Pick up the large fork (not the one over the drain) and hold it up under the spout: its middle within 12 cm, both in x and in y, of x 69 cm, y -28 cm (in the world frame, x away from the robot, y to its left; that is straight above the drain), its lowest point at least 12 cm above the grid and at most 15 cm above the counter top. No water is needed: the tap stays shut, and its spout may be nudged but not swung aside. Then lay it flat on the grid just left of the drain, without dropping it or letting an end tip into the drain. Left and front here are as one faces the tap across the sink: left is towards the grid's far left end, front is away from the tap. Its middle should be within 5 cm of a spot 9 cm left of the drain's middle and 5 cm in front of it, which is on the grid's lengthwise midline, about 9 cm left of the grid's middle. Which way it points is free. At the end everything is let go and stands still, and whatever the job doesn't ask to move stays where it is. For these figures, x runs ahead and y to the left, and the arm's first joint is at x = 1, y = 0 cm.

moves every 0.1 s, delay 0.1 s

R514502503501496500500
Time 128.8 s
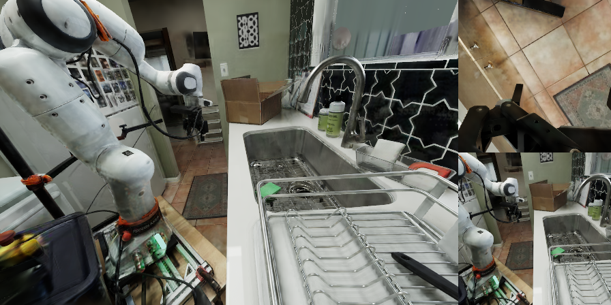C526 R447576449485598489416493554088e407469354

R529503505501493500500
R550506509502487499500
R567508512502484499500
R577511515502481499500
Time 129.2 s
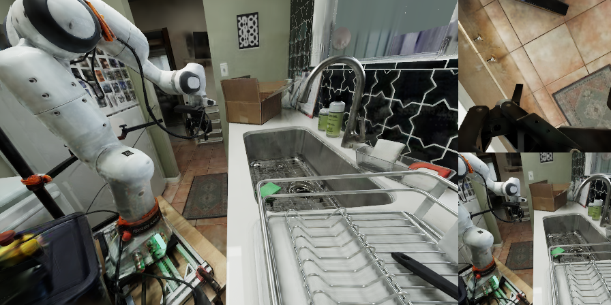C526 R454577450486598489412493548088e409469357

R582512517502480499500
R584513519502478499500
R584513519502478499500
R585512520503478498500
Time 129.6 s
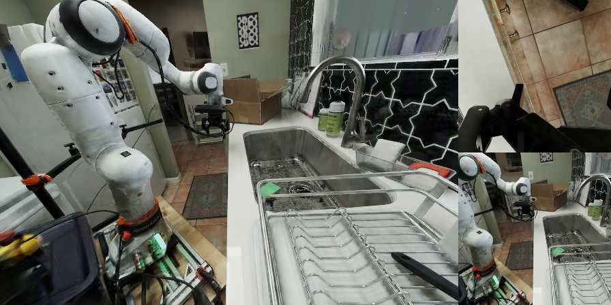C526 R476579454489599490405492531088e419471366

R585512520503478498500
R585511519503477498500
R585511519502477498500
R585511519502477498500
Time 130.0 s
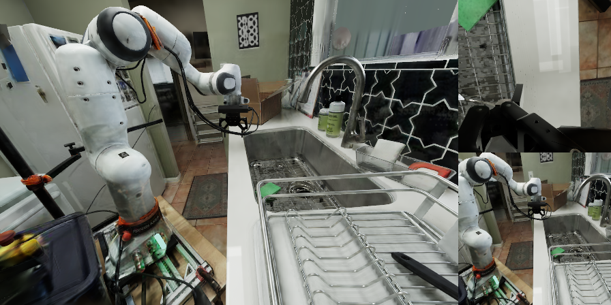C526 R499582458492599492401492510088e430475377

R585512519502478498500
R584518519502477498500
R583523518502477499500
R580532517502476499500
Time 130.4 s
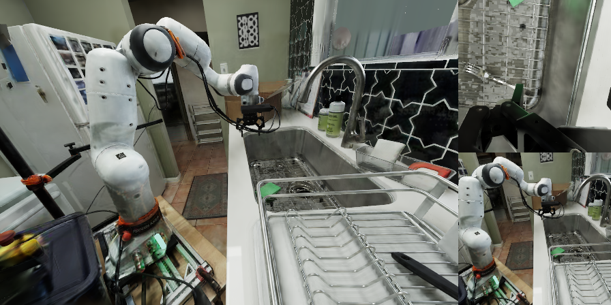C526 R522586463495600494401494489088e442482386

R577539517502476499500
R569546516502477499500
R564551516502478499500
R555551516503480499500
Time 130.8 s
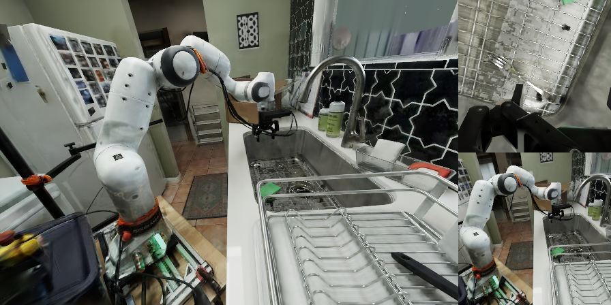C526 R542597466497600495405495468088e456495393

R549550515503482498500
R541543513503484498500
R536537511503486498500
R529527510503489498500
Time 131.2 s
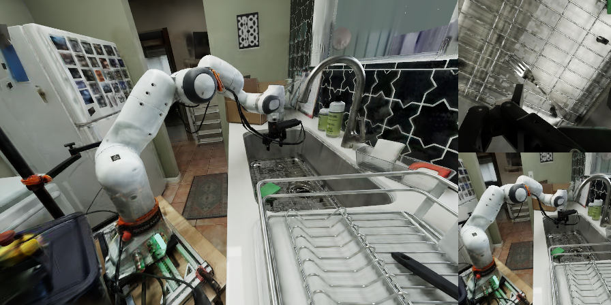C526 R554612469498600496412496453088e466508398

R525521508502491498500
R518512506502493498500
R513505505501495499500
R509500504501496499500
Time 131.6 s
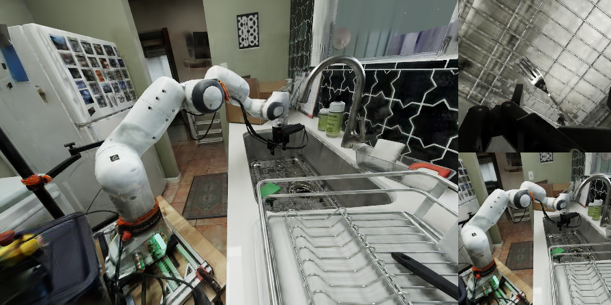C526 R559619470499600498415497447088e470516400

R506498502501497499500
R504498500
R503499499
R502499498
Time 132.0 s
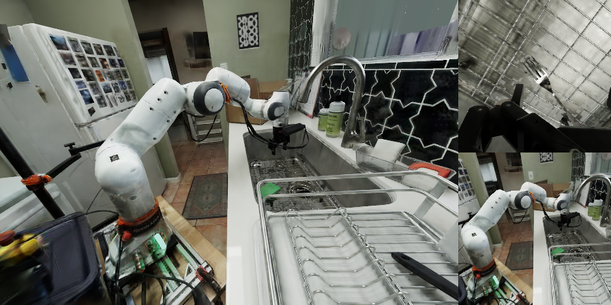C526 R561619472499600498416499446088e471518400

hold
hold
hold
hold
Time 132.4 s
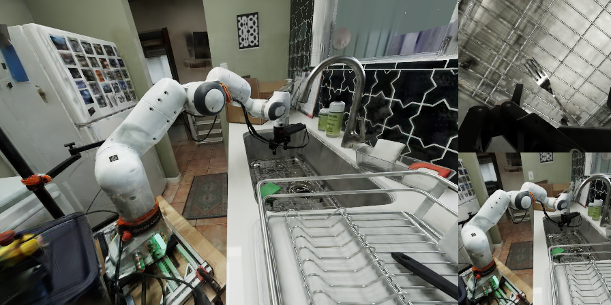C526 R561619471500600499417499444088e471518399

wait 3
R492508507500492500487
R485515514500484500487
R478521520500477500477
R475525523500474499487
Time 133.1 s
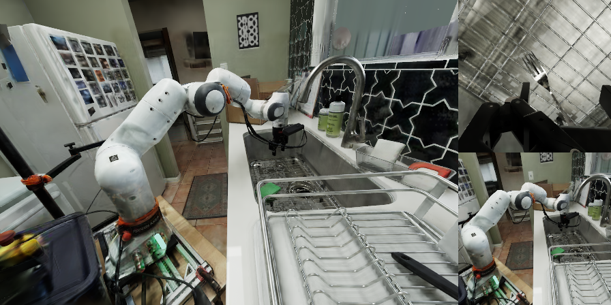C526 R559620473499600499422498437075e471518400

R475526524500472499475
R474526523500472499484
R475525523500472499475
R476526522500473499481
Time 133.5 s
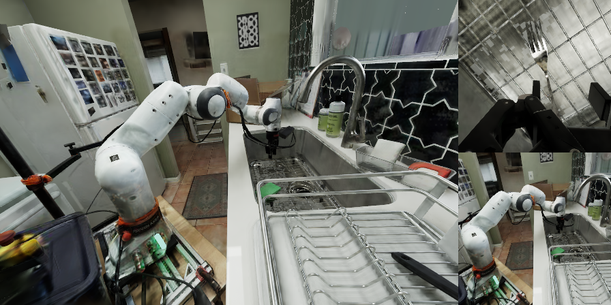C526 R551628481499600498443498418051e470521402

R482529516501479499486
R488530511501485499495
R494529506501490499500
R497525503500494499500
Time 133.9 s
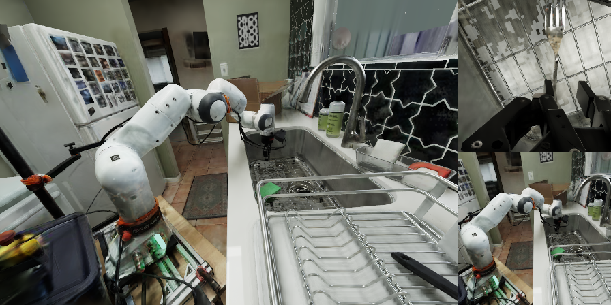C526 R545636486499600498461498408031e470525405

R499517502500496499500
R500513503
R501510504
R502510504
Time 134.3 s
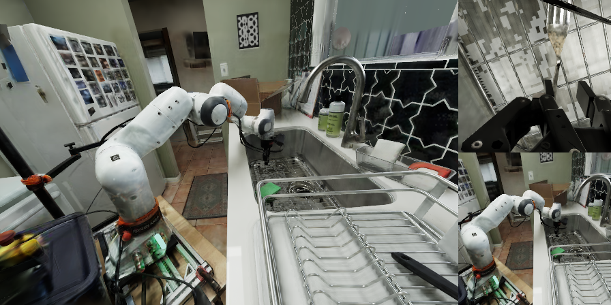C526 R544642485499600498465497406031e471528405

R502510504
R503511504
R503511504
R503510504
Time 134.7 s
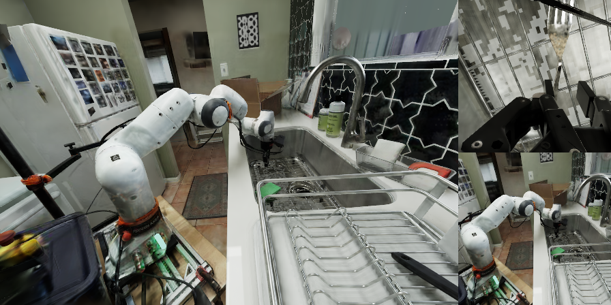C526 R544645485499600498465497406031e471529406

R503507504
R502505504
R502502504
R502501504
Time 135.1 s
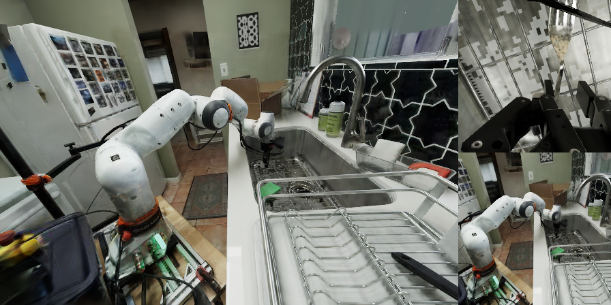C526 R544647485499600498465497406031e471531406

R502501504
R502501504
R502501503
R502501501
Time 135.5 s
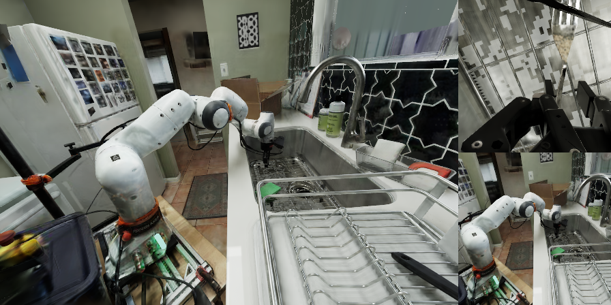C526 R544647486499600498466498406031e471531406

R502501500
R502501499
hold
hold
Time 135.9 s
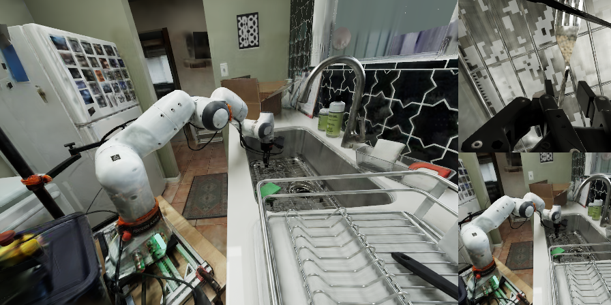C526 R545647487500600498466498406031e471532407

hold
hold
hold
R499500500500500500469
R499499500500500500469
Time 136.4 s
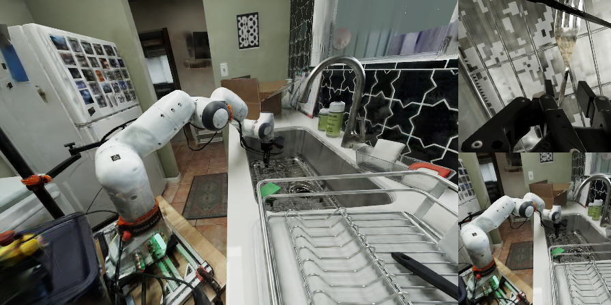C526 R545647487500600498466498406030e471532407

R499499500500500500472
R499499500500501500482
R499499499500501500491
R499500499500501500495
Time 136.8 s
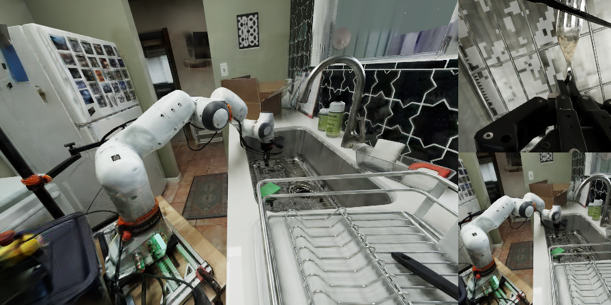C526 R545647487501600498466499406005e471532407

hold
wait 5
R499483499
R499466499
R504449491500507499496
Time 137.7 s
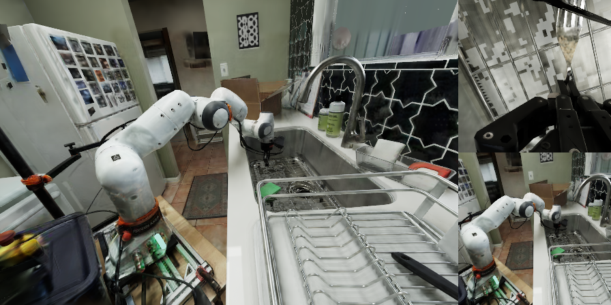C526 R545646487501600499465499406005e471531406

R507437483499513498496
R508443473499520497496
R508455466498523498496
R507468463498525498496
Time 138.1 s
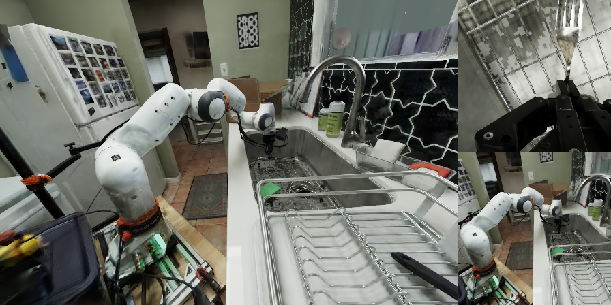C526 R551632485507600499453502412005e469523405

R508476464499526498496
R509479466499527497496
R510479469500527496496
R510478472500527495496
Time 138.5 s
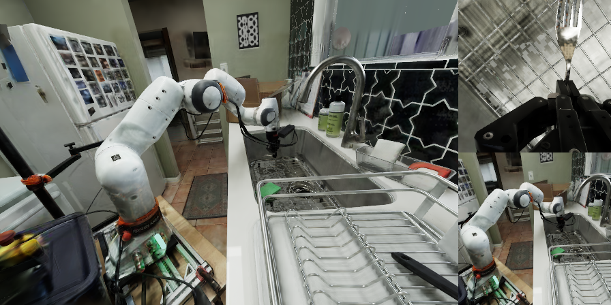C526 R556625474510599495432503427005e468515402

R510477473500526495496
R510477474500526495496
R510477475500526495496
R511477475501527494496
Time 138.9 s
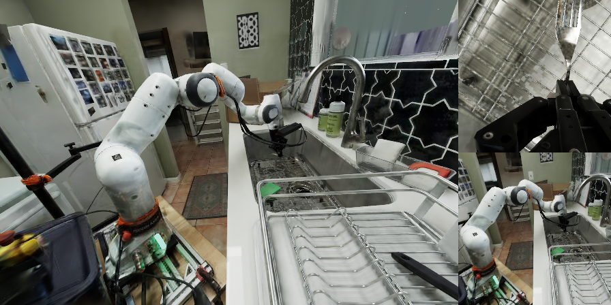C526 R562620466514599491415507448005e466511400

R511478475501527494496
R511478475501526495496
R511478476500526495496
R510479477500524495496
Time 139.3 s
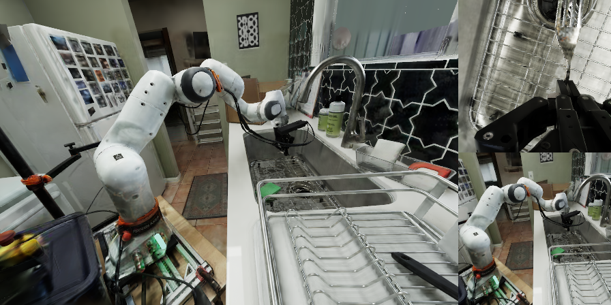C526 R568614457518597487405514473005e464508399

R507481480500522496496
R503484483499518498496
R498488490499512500496
R496490492499510501496
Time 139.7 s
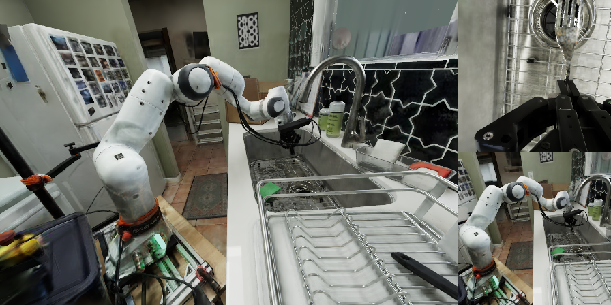C526 R573610450521596483402521495005e464507399

R495490494499509501496
R496490494499509501496
R496490494498508501496
R496490495498507501496
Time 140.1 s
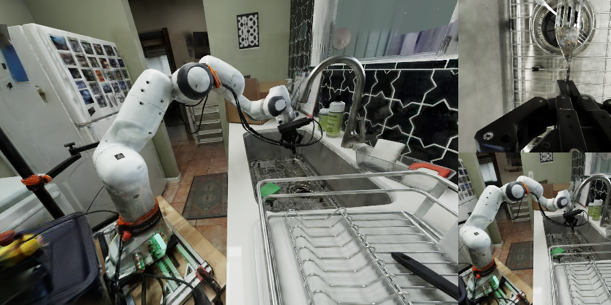C526 R575608448522596482403523504005e463506399

R497490496498507501496
R497490496499507501496
R496491498499505502496
R495492500499503502496
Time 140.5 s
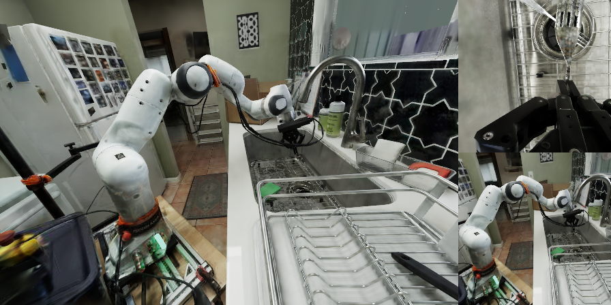C526 R576607445522595480404524511005e463506399

R494493503498501503496
R493494504498500503496
R493494504499500503496
R494495504
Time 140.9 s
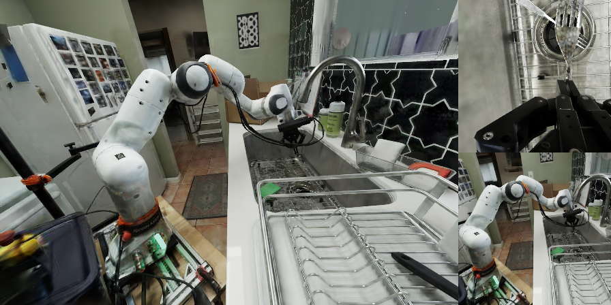C526 R576606445521595479404524512005e463506399

R495496504
R496497503
R498499502
hold
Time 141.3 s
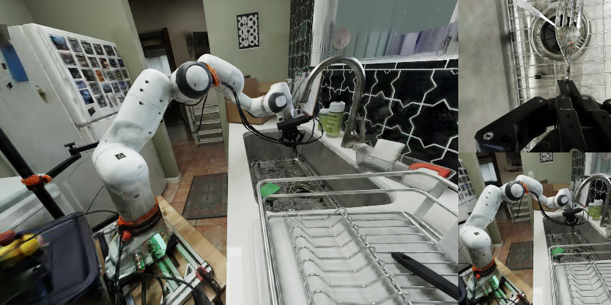C526 R575605445520596478403523513005e463506399

hold
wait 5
R494514501503499504496
R488528504506499507496
R484538505508499509496
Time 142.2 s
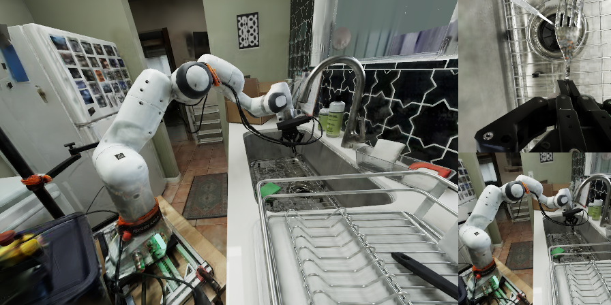C526 R573606446517596480403520513005e463506399

R483545505510499509496
R484548506511498509496
R485547506511498508496
R488549505510499506496
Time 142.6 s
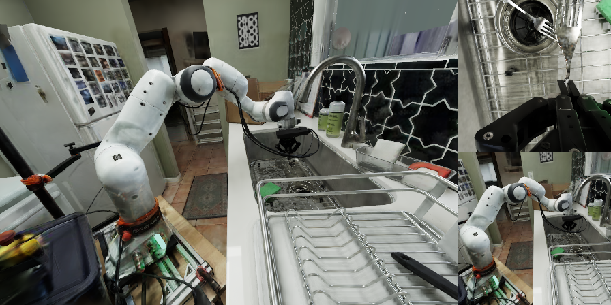C526 R567618448506599489401507514005e467508397

R491549505509499505496
R494547504507499503496
R498536503505499501496
R501531502503499499496
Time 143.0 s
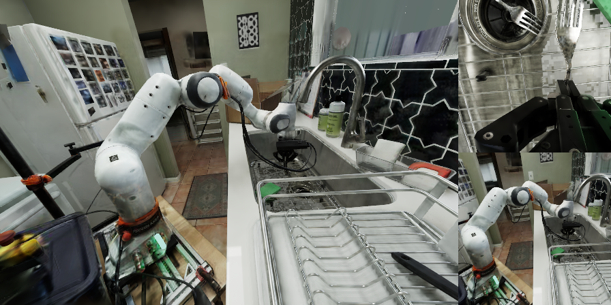C526 R563631449498600497401498513005e470512396

R503527502
R504525502
R505523502
R506521501
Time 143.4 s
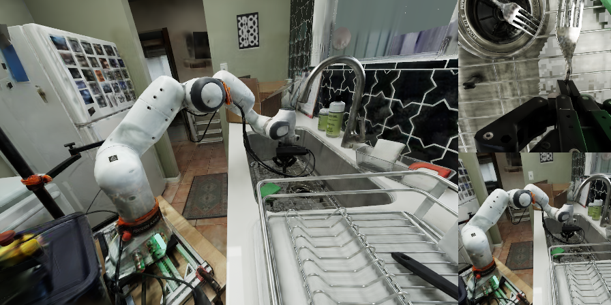C526 R562638449497600498401497513005e472515396

R507518501
R507516501
R508515502
R508515502
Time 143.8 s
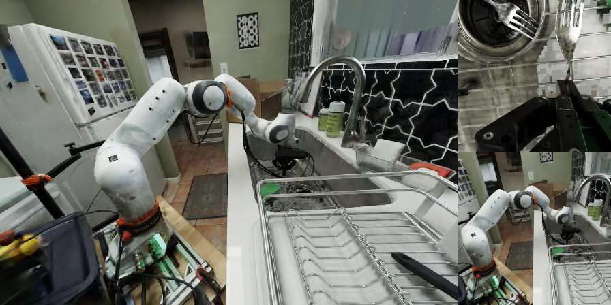C526 R561642449497600497401497513005e473517396

R508515503
R508512503
R508510502
R508507502
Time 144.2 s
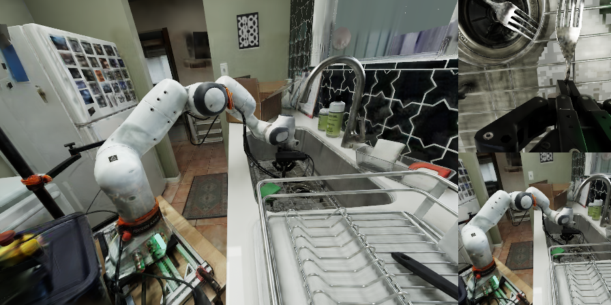C526 R561644449497600497401497513005e473519397

R508506502
R508505502
R508506502
R506506501
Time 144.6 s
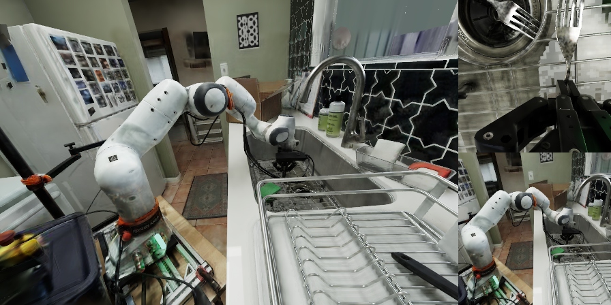C526 R562645449498600498401498513005e473519397

R504505501
R503502501
R501500500
hold
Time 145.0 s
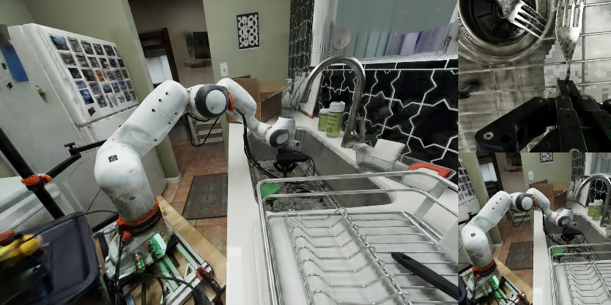C526 R563646450499600499401499512005e474520397

hold
hold
R500499499500500501522
R500499499500500501522
R499500499500500501520
